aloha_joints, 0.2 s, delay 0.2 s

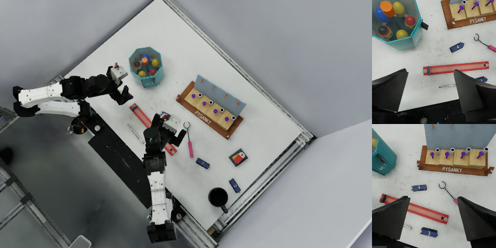R joints 53 67 62 -31 31 25, 261 -84 255, 84 25 -48, 24 -97 -7, 89. L joints -34 50 57 -46 -15 -24, 227 188 241, 77 -20 -61, -13 -98 16, 89. Camera 116 -321 1487, 15 16 -98, 72 -70 0
[-0.600, 0.872, 0.990, -0.805, -0.261, -0.422, 1.00, 0.918, 1.174, 1.087, -0.538, 0.545, 0.435, 1.00]

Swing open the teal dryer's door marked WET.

[-0.666, 1.183, 1.151, -0.889, -0.517, -0.794, 0.70, 0.918, 1.174, 1.087, -0.538, 0.545, 0.435, 1.00]
